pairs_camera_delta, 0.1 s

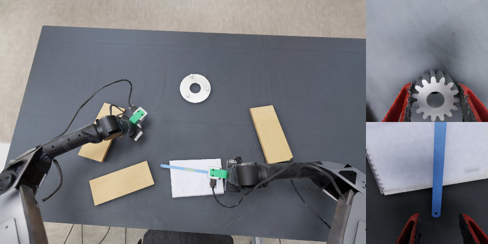R 177 203 787, -3 23 97, 13 -96 23, 39. L -195 27 874, 17 3 99, 76 63 -15, 42. Camera 872, -1 -24 -97

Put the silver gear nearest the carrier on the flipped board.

R: position x=+0 y=+0 z=+0 grip=+1 | L: position x=+0 y=+0 z=+0 rotation rx=+0.0 ry=+0.0 rz=+0.1 grip=-42
